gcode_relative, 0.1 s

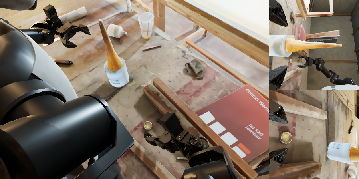R 227 -192 59, 13 79 -60, 99 -17 0, 62. L 376 295 205, 0 -100 0, -100 0 0, 92. Camera 22 -374 769, 37 41 -83, 59 -80 -13

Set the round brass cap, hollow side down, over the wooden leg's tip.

T1 G91 G1 X2.1 Y5.1 Z-6.7 A0.0 B0.0 C0.0 S62.5
T2 G91 G1 X0.3 Y-0.2 Z0.3 A0.0 B0.0 C0.0 S92.4
